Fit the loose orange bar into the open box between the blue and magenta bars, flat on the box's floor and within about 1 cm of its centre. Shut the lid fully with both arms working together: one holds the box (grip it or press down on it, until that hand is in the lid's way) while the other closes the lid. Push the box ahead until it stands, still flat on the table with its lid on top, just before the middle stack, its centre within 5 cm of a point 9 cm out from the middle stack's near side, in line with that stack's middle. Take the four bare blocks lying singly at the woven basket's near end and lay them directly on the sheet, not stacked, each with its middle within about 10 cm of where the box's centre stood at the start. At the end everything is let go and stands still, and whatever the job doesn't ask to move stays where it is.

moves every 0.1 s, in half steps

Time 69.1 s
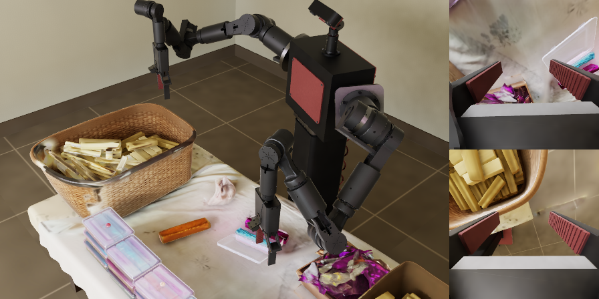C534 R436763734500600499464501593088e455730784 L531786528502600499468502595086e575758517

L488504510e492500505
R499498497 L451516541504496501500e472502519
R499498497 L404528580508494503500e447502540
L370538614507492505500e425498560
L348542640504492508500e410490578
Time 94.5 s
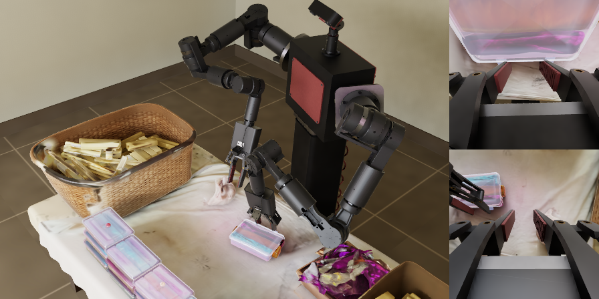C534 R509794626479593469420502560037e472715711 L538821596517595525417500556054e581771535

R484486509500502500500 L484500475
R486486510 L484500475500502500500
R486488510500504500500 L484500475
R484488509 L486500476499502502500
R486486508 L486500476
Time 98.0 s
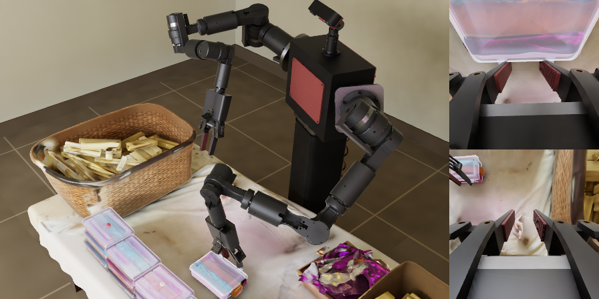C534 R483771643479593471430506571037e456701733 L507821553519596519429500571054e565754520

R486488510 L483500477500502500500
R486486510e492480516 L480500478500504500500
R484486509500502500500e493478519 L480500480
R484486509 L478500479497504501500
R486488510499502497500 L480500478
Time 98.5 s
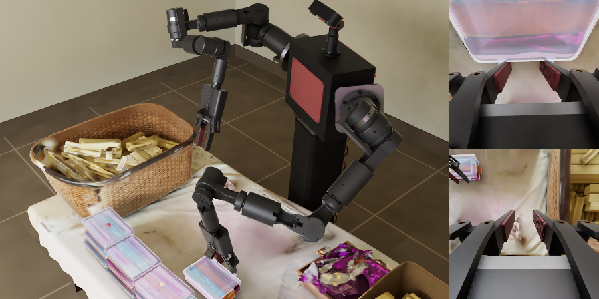C534 R479767646479593472431506572037e454697736 L502821548520596518432500573054e561750520

R485488512 L480498478500502500500
R483486511500504500500 L480498478500504500500
R484486509 L480500480
R486488508 L480500480500502500500
R492492505 L488498487
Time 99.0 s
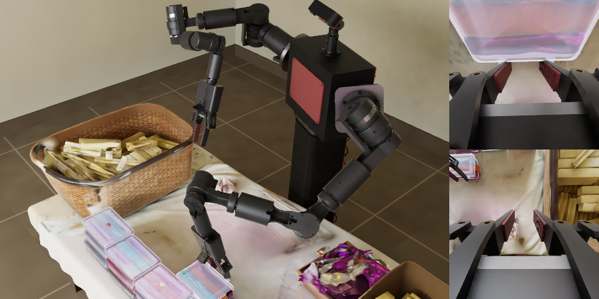C534 R476764648479594472432507573037e453696739 L498821543520596517434500575054e558747520

R489490507501502498538 L504492501
R483486511501504498538 L513486511
R481482512498504499527e494478523 L513480511
R481482512498502499509e494476523 L510478508
R480482514500502500500 L508476507
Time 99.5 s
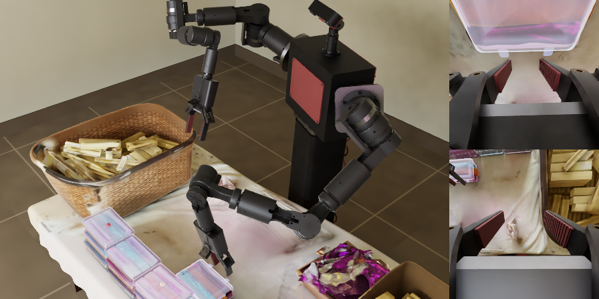C534 R472760651479594472434508575074e452692744 L500817544520596517434500575054e558747519

R480482514500504500500 L508474507
R481482512 L508474507
R481482512500504500500 L508476507
R489490507 L505486504
R496496500 L502496501
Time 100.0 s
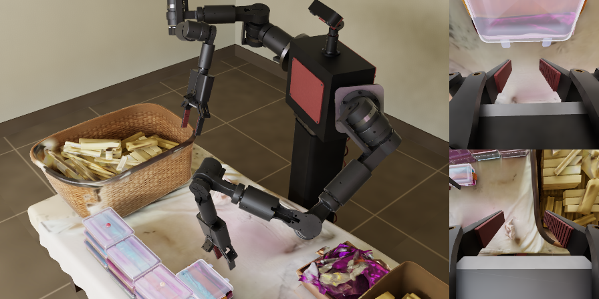C534 R468757653478594472436508576074e451690748 L502812546520596517434500575054e559747519

hold
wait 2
R489502513499500497500e495504519
R459508540e487514564
R428516574499500497500e483518603
R416518595e490516626
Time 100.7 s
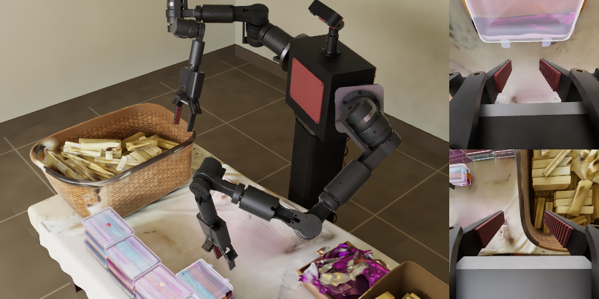C534 R458758664480594471435509575074e449692760 L502812546520596517434500575054e559747518

R422516597502504501500e499508619
R447512570e503502578
R478506530e502500535
R495502507
hold
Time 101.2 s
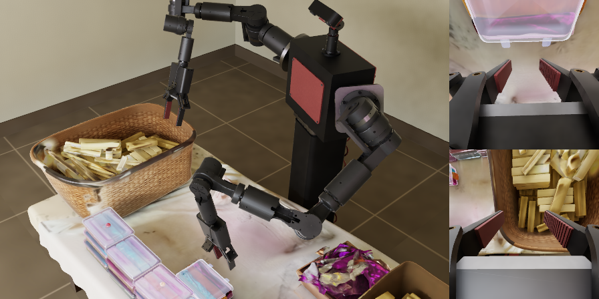C534 R449760675479594473436508577074e449694776 L502812546520596517434500575054e559747518

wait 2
R500536494500502494500e499518502
R497616486501506479500e500558504
R494682493503512469500e503588510
R497660508503514474500e507576511
R501578509503506486500e504536508
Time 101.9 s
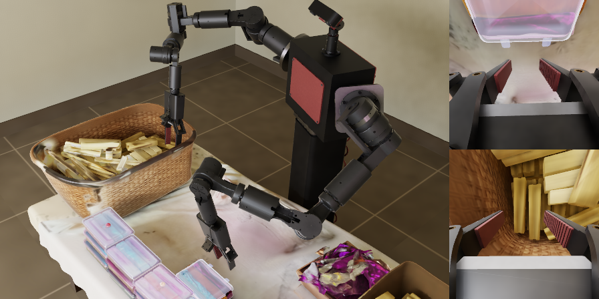C534 R448789674493597475444517581074e450706777 L502812546520596517434500575054e559747518

R501518503
hold
hold
hold
R498512499
R497524497
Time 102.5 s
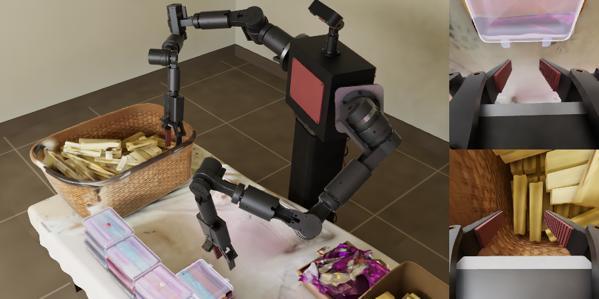C534 R448792674495597474444519580074e450708777 L502812546520596517434500575054e559747518

R496526499
R500526500
R499526502
R499524502
R500522500
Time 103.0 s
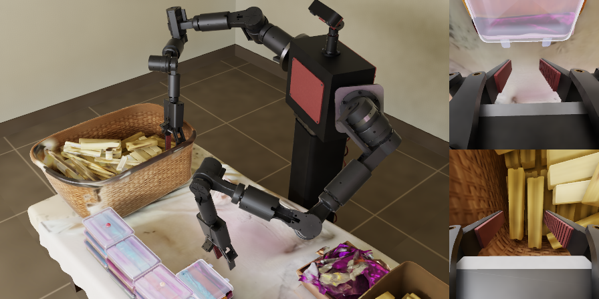C534 R448798674495597474444519580074e450710777 L502812546520596517434500575054e559747518

R502520501
R502514501
R500506500500500500493
R500502500500502500493
R500502500500500500486
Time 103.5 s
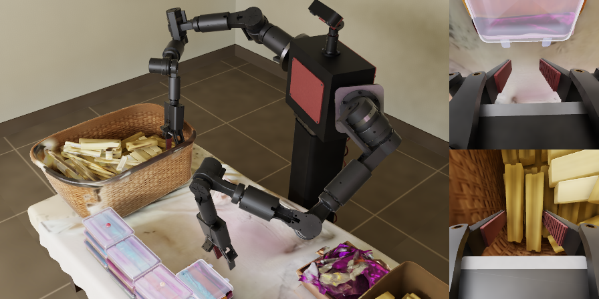C534 R448800674495597474444519581066e451712777 L502812546520596517434500575054e559747518

R499500502500500500486
R500500500500500500486
R500500500500500500486
R500502500500500500486
R500500500500500500486
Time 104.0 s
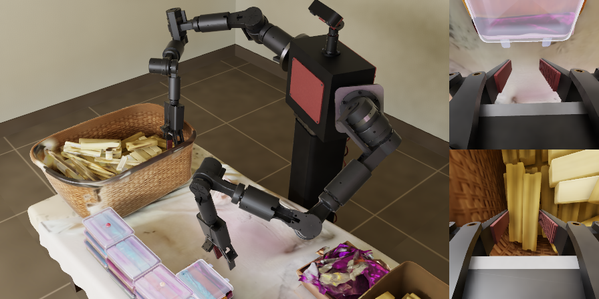C534 R448800674495597474444519580055e451712777 L502812546520596517434500575054e559747518

R500500500500500500493
R500500500500500500493
R497488497500500500493
R496478494
R494474493
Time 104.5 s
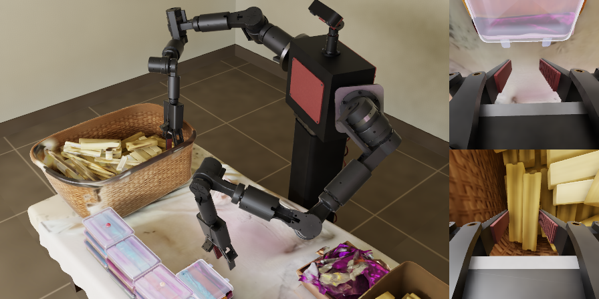C534 R448798673495597475444518581055e450711776 L502812546520596517434500575054e559747518

R495472492
R495470490
R498480493
R499494497
hold
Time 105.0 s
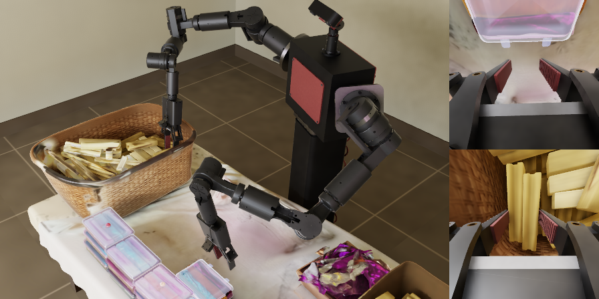C534 R447794672495597475444518581055e450709775 L502812546520596517434500575054e559747518

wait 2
R498470489500494504490e498492489
R493398466500478513490e493468461
R498320448499460519490e491440437
R510278448500450523490e494422423
R524290464499454521490e500422430
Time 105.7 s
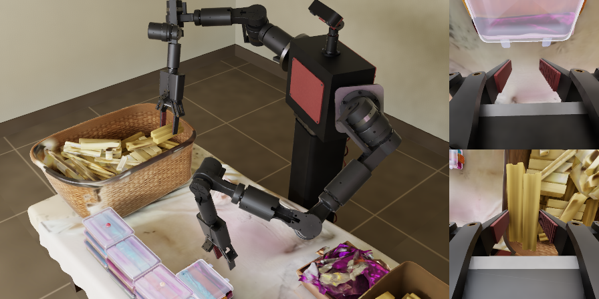C534 R448757664489596474420507559055e449698763 L502812546520596517434500575054e559747518

R524356481499470515490e504444455
R510440491500488506490e503474480
R503488497
hold
hold
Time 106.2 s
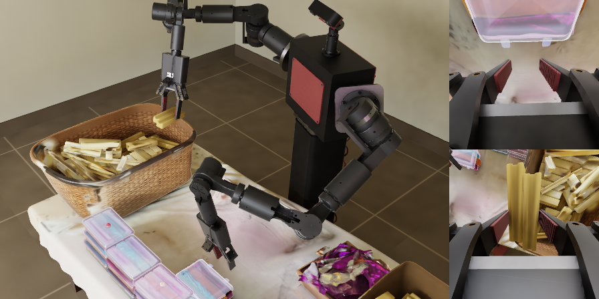C534 R450744662488595473414504551055e449692758 L502812546520596517434500575054e559747518

hold
R503506492499500497490e500504496
R516518469498496495490e501512479
R535536440499490491490e506522455
R555556414500486489490e512532432
R573574395499482487490e518542417
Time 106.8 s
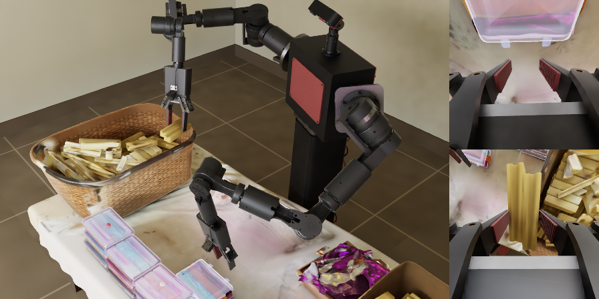C534 R456751651495596471412509546055e450696749 L502812546520596517434500575054e559747518

R592590383499478485490e529550404
R611606379499478485490e541556394
R630618379501476485490e555558390
R644626387502476488490e569556387
R655628397503474492490e581554391
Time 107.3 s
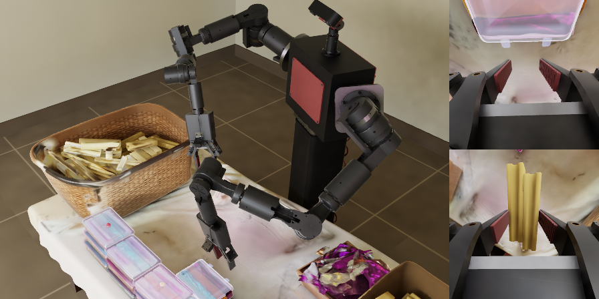C534 R489783617514595472405521523055e464711720 L502812546520596517434500575054e559747518

R662628413502472494490e591552399
R665622429501474496490e597548410
R659612446502474501490e599540422
R647598458501476503490e597532433
R630582471499478504490e587526449
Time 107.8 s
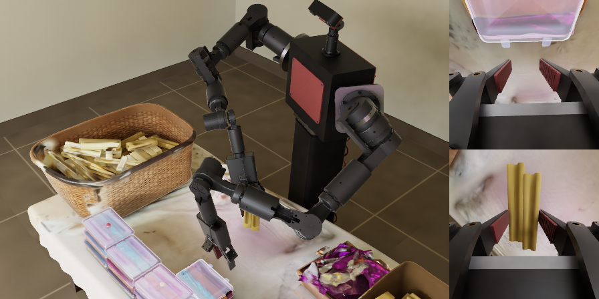C534 R528811601520595477402521500055e487721700 L502812546520596517434500575054e559747518

R607566482499482504490e571520462
R581546489499486502490e557512472
R546526496499492502490e533506485
R518510498e515502495
R504502500
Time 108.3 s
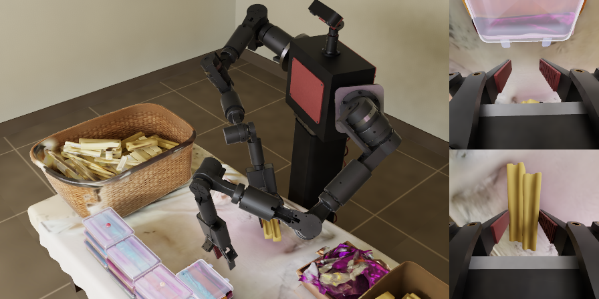C534 R542820599520595478402519492055e498724695 L502812546520596517434500575054e559747518

hold
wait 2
R498510499
R498520499
R500524500
R502520501
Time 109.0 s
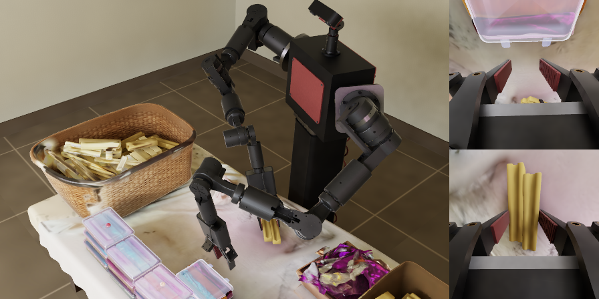C534 R541823599520595478402519492055e498726695 L502812546520596517434500575054e559747518

R502510501500500500514
R500504500500500500510
R500502500500500500508
R502498501
R500486500
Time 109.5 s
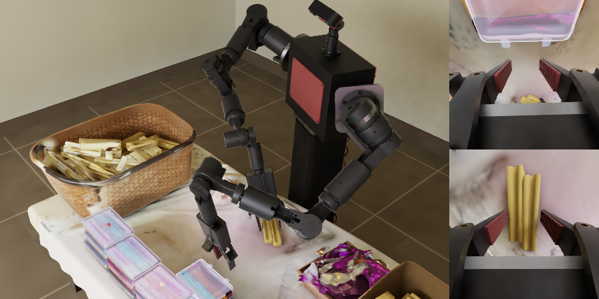C534 R542824599520595478402519492063e499726695 L502812546520596517434500575054e559747518

R500476500
R500472500
R500470500500500500493
R498470499500500500493
R498472499500498500486
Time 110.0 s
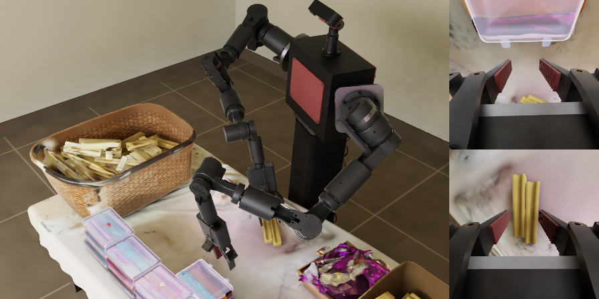C534 R541818599520595478402519492055e497723695 L502812546520596517434500575054e559747518

R498484499500500500486
R501494498500500500486
R500498500500500500493
hold
hold
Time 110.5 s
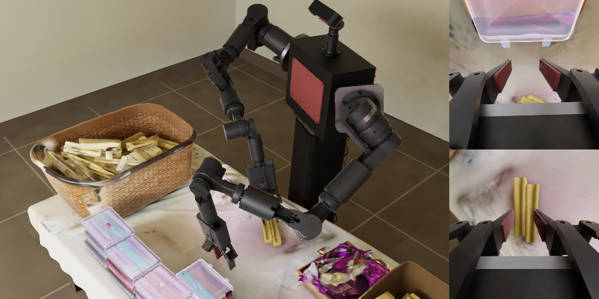C534 R541816599520595478402519492039e497722694 L502812546520596517434500575054e559747518

hold
R495498502500498500500e497500501
R479492509502494501500e487498506
R456482520503490499500e474496514
R436470530503486499500e458496523
R418458538503482499500e449494528
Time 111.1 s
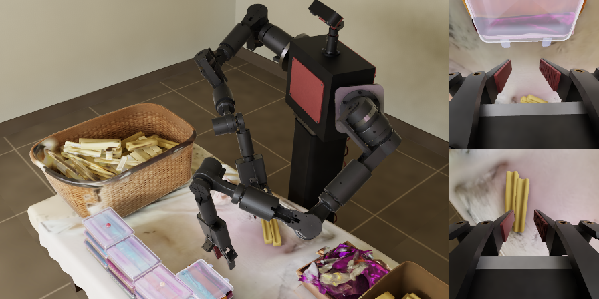C534 R531811604522596482404519481039e490721698 L502812546520596517434500575054e559747518

R404448548503478499500e442490536
R391438558501476498500e435488544
R384430566498472499500e430484551
R379422575498470499500e431482555
R378416583496470499500e433480561
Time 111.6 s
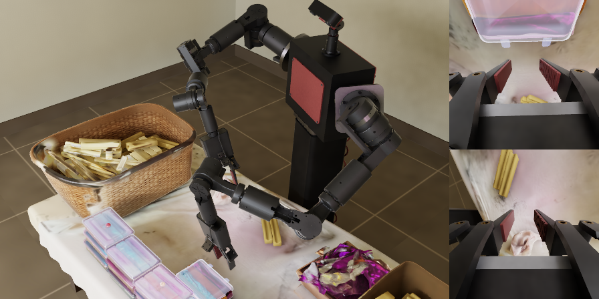C534 R503793621527596489413519454039e473717710 L502812546520596517434500575054e559747518

R379412590494468500500e435478566
R386410596493466502500e441474568
R393412599493468502500e447472568
R404418599495470502500e454474566
R417426593494474504500e461476560
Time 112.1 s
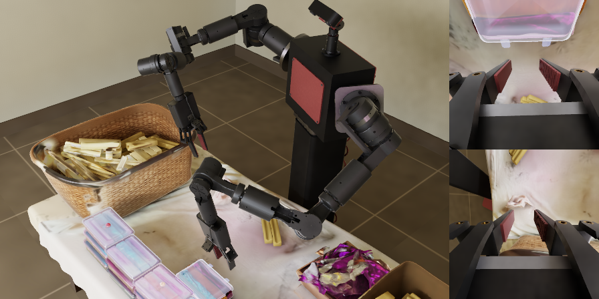C534 R478772645529595492431516429039e460712726 L502812546520596517434500575054e559747518

R431434583494478504500e468478557
R446446572495480502500e476482547
R461462554497486503500e483486534
R478478530499492502500e491492520
R491492512e497496508
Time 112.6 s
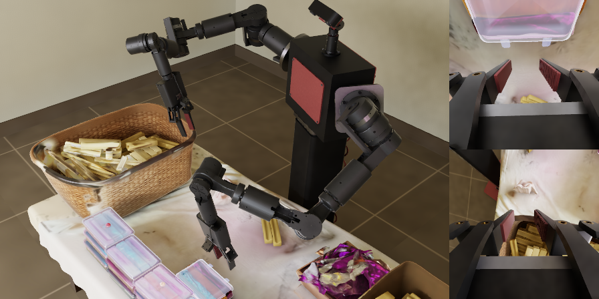C534 R466761661528596494444511418039e454708736 L502812546520596517434500575054e559747518

hold
hold
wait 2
R489510513e495506513
R460538545500496500500e489516543
R430572587503490499500e481526574
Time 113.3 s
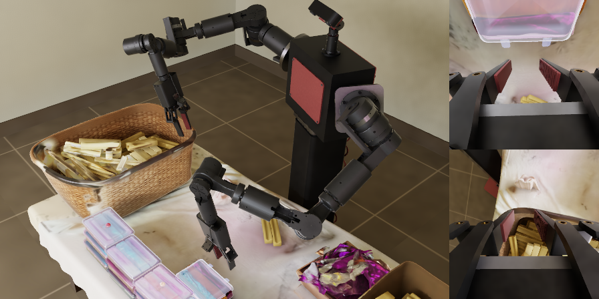C534 R460765668529596495448511415039e453709742 L502812546520596517434500575054e559747518

R415592620507490498500e482530596
R419592634509490499500e487526600
R435576625509490499500e493518589
R460550585506496500500e497510561
R484520537e499504527
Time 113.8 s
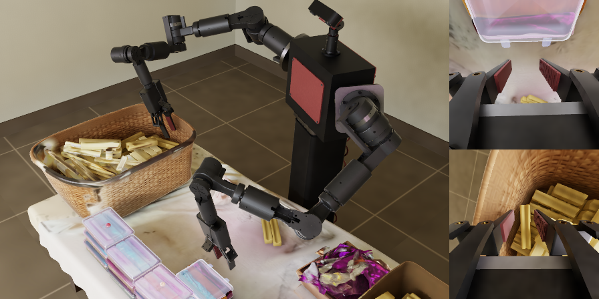C534 R445783694530595503455517412039e450714761 L502812546520596517434500575054e559747518

R497504509
hold
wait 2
R502512501
R502524501500498500500
R502528501
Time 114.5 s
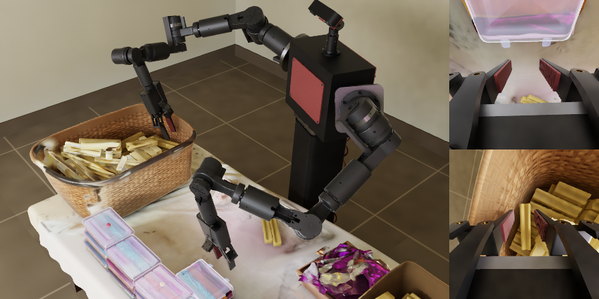C534 R445786695530595503456516412039e450716763 L502812546520596517434500575054e559747518

R504528501500498500500
R503530503500496500500
R503530503
R504528501
R504526501
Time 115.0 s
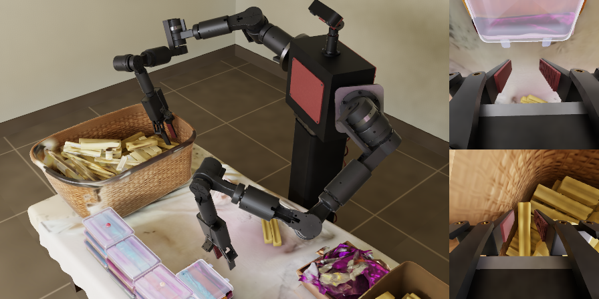C534 R445793695530595503458516411039e451718764 L502812546520596517434500575054e559747518

R502526501
R500524500
R500520500
R500518500
R500514500
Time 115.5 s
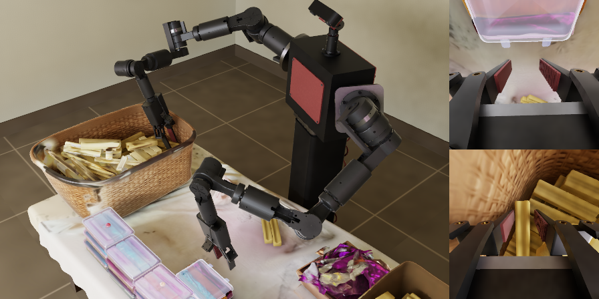C534 R445798695529596503458516411039e452721764 L502812546520596517434500575054e559747518

R502508501501498498493
R501504503500498500493
R500502500500500500486
R500500500500500500486
R500500500500500500486
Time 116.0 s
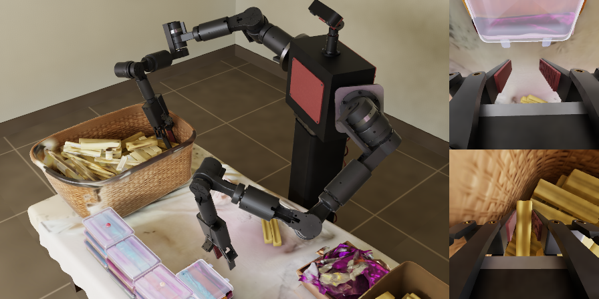C534 R446799695530595503459516410029e452721764 L502812546520596517434500575054e559747518

R500500500500500500486
R499500502500500500493
R499500502500500500493
R502488501500500500493
R503476503
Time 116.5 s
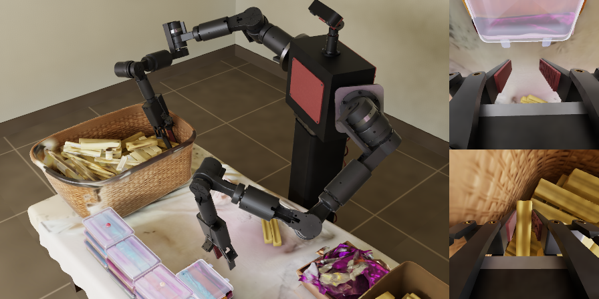C534 R446799696530595504459516410029e452721764 L502812546520596517434500575054e559747518

R503472503
R503472503
R505472504
R501482503
R500494500
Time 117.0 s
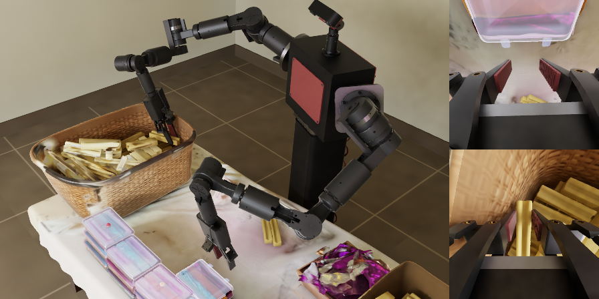C534 R447793697530595504459516410029e451719765 L502812546520596517434500575054e559747518

hold
hold
R501496498500502500490e501500498
R505488493501508498490e500496496
R511476487501516496490e498492493
R514462480504522495490e498488489
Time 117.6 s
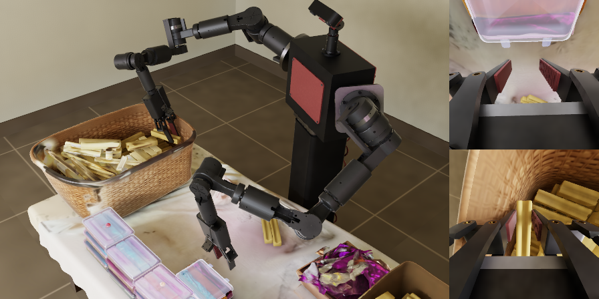C534 R448790695531595503453518414029e451718764 L502812546520596517434500575054e559747518

R517450476505526493490e497484484
R523440472503530491490e497482484
R526434471505534491490e497482484
R528426470506536489490e497478480
R530422471507534488490e497476480
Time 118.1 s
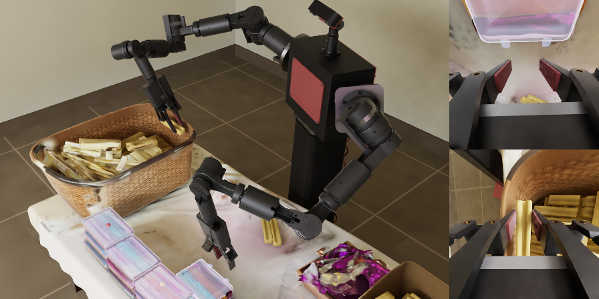C534 R455772688539592497428529437029e450713759 L502812546520596517434500575054e559747518

R531420473509534488490e498474478
R532418476510534489490e498474478
R533418480511532487490e499474480
R532422484509530486490e498476482
R529428490510528489490e499478485
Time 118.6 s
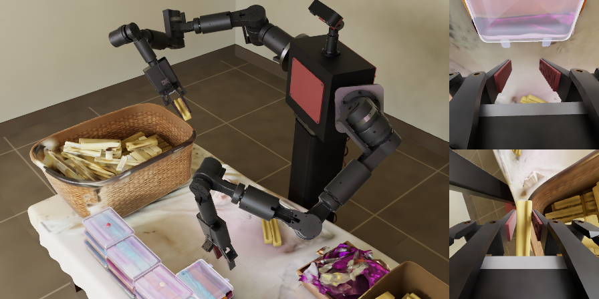C534 R463752683548588492416543468029e449706754 L502812546520596517434500575054e559747518

R526434493510524491490e499478485
R524442494507518492490e500480487
R518454496507514492490e500484487
R514466497507510494490e502488490
R509480499503506497490e500494496
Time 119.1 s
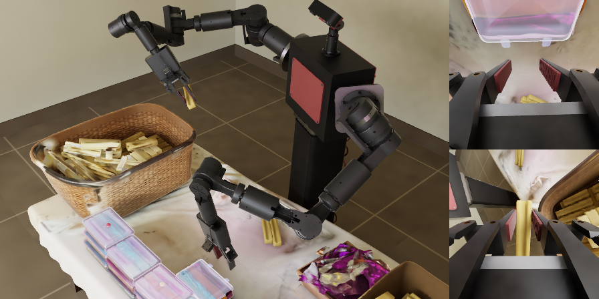C534 R468739681552585491415551485029e450702751 L502812546520596517434500575054e559747518

R504492500e500500500
hold
hold
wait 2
R502508488e502504494
R511528453501504498490e506512477
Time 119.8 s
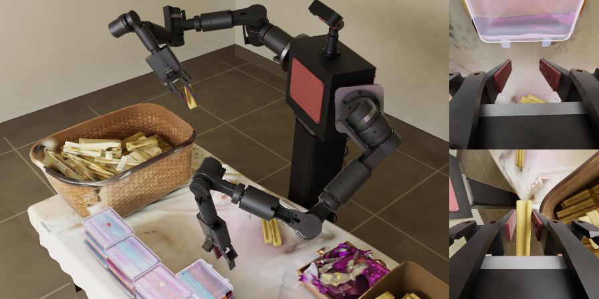C534 R469740679553584491415551485029e450703748 L502812546520596517434500575054e559747518

R523556408501510498490e513524454
R539584372501512498490e523534432
R557610346500514500490e534540412
R575632332502514505490e547544400
R592648327503512510490e562542389
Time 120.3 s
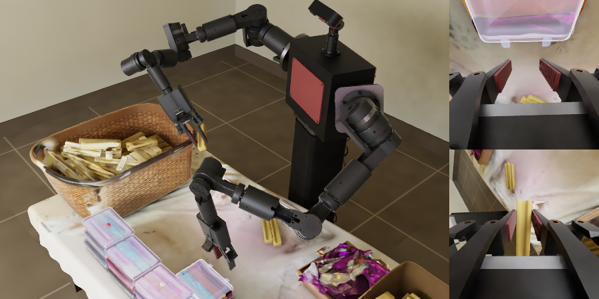C534 R482768641549586484413549498029e459712729 L502812546520596517434500575054e559747518

R605658332501508515490e578540388
R614660346499504521490e589538392
R622652360495502524490e597532399
R620636376493498525490e601526411
R613614395490494526490e601520422
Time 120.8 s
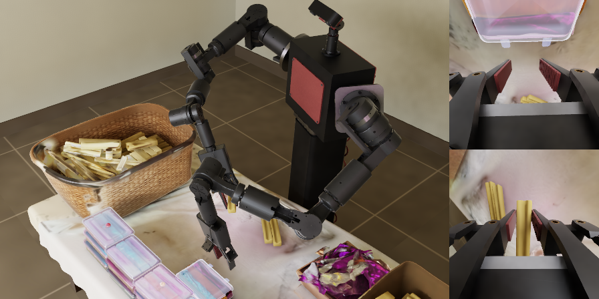C534 R509806603530593479405530499029e481720704 L502812546520596517434500575054e559747518

R605590411487492525490e592516440
R590566429486490520490e579512454
R567546450490492516490e560506469
R540524472494496511490e537502482
R517508489e513502494
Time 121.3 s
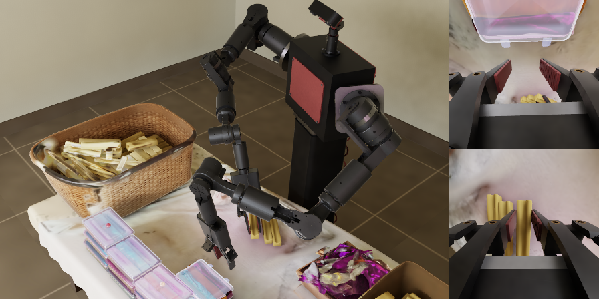C534 R527819589517594471402516492029e498722694 L502812546520596517434500575054e559747518

R503502499
hold
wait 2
R500510500
R500520500
R500522500
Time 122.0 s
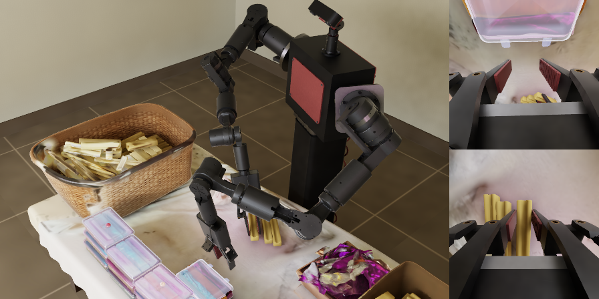C534 R526821589517594471401515492029e499723694 L502812546520596517434500575054e559747518

R502520501
R502512501
R500504500500498500514
R500502500500498500508
R500502500500500500506
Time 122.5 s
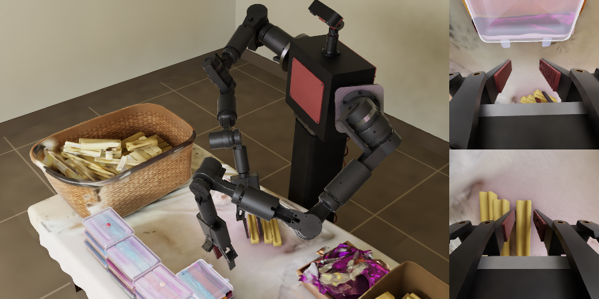C534 R526824589517594471401515491036e499724693 L502812546520596517434500575054e559747518

R500500500
R500486500
R500476500
R498472499
R498470499
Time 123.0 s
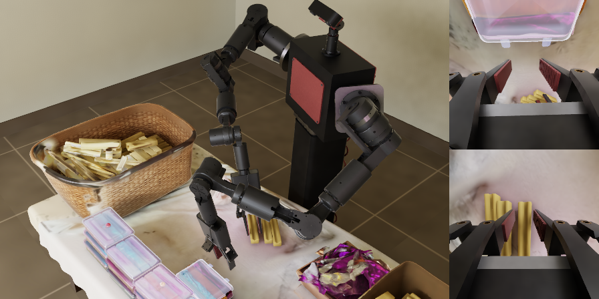C534 R526819589517594471401515491037e498722694 L502812546520596517434500575054e559747518

R498472499
R500484500
R500494500
hold
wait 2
R494496500501502498500e494502504
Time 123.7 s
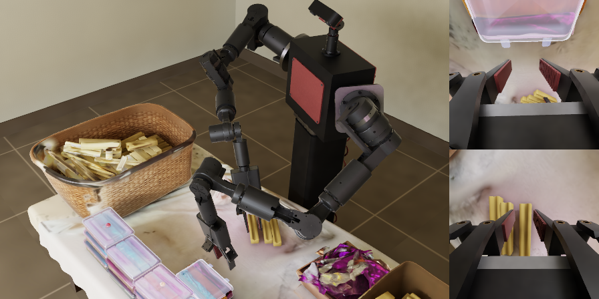C534 R526816589517594471402515492037e496721694 L502812546520596517434500575054e559747518

R475486504500506496500e479502511
R448470508497510490500e454500526
R418456514498514489500e434500540
R392442522496520488500e424498551
R373426532494522487500e411496567
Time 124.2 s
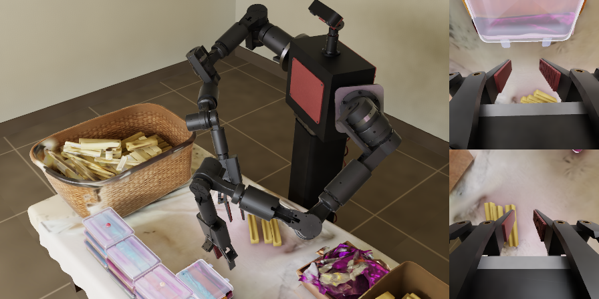C534 R511807591521592467403523502037e485721701 L502812546520596517434500575054e559747518

R352412548493522489500e406492582
R340402563493524491500e405488597
R332394579491522495500e408484611
R334388597490522498500e415478622
R341388612490522503500e424472630
